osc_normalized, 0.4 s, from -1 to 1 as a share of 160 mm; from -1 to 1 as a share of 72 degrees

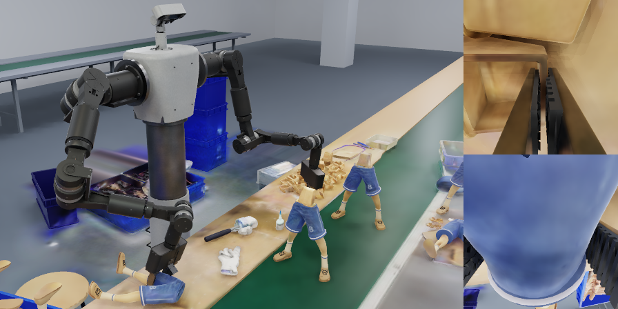R 336 -451 44, -31 -14 -94, 2 -99 14, 63. L 445 484 30, -14 8 -99, 83 -53 -16, 4. Camera 1326 -1485 1000, -52 78 -34, 83 56 0

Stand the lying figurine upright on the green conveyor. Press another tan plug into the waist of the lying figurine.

[-0.008, -0.001, 0.330, 0.000, 0.000, 0.000, 0.44, -0.011, 0.002, 0.426, 0.000, 0.000, 0.000, 1.00]
